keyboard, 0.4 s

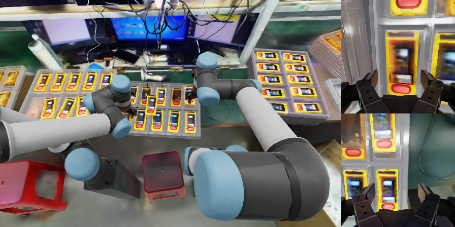R 135 783 490, 0 100 0, 100 0 -6, 68. L -253 859 454, -18 98 1, 98 18 -6, 68. Camera 925, 0 88 48, 100 0 0

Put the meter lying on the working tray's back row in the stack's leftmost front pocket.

R> x1 L> d24 r18 w13 l2 x1
